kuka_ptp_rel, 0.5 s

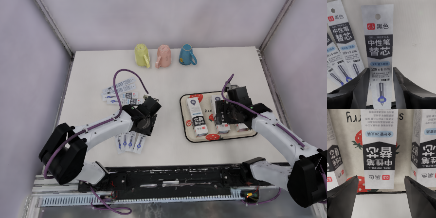R joints 16 68 41 -34 7 12, 245 -245 89, 49 2 -87, 4 -100 0, 73. L joints -44 86 51 -38 -12 -23, 214 128 62, 34 -5 -94, -32 -94 -6, 34. Camera -115 39 907, 46 0 -89, -3 -100 -1

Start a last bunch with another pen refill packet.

R: PTP_REL {A1 -18.21, A2 0.70, A3 0.70, A4 -0.36, A5 -9.92, A6 -18.38}
R: GRIP(73.4)
L: PTP_REL {A1 -4.09, A2 10.38, A3 7.81, A4 3.49, A5 2.83, A6 3.74}
L: GRIP(28.9)
